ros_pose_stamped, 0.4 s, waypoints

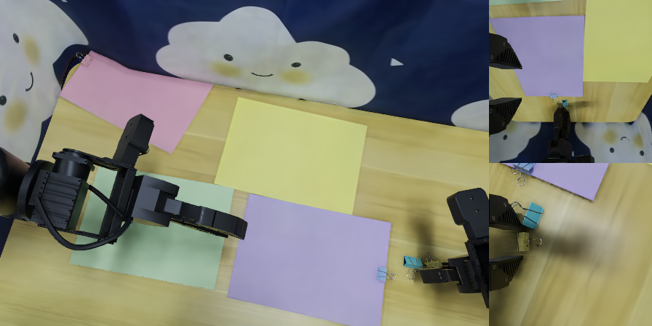R 260 -333 20, 1 0 -100, 39 -92 1, 36. L 244 68 194, -2 -77 -63, -2 -63 77, 38. Camera 174 33 793, 29 6 -96, 19 -98 0
right_pose: {position: {x: 0.2602, y: -0.3331, z: 0.0199}, orientation: {x: 0.980, y: 0.198, z: 0.003, w: 0.003}}
right_gripper: {position: 0.0355}
left_pose: {position: {x: 0.2443, y: 0.0679, z: 0.1940}, orientation: {x: 0.903, y: -0.015, z: -0.004, w: 0.428}}
left_gripper: {position: 0.0384}

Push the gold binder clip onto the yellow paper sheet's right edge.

right_pose: {position: {x: 0.2576, y: -0.3323, z: 0.0161}, orientation: {x: 0.980, y: 0.198, z: -0.003, w: 0.002}}
right_gripper: {position: 0.0137}
left_pose: {position: {x: 0.2485, y: 0.0524, z: 0.1854}, orientation: {x: 0.903, y: -0.027, z: -0.010, w: 0.429}}
left_gripper: {position: 0.0392}
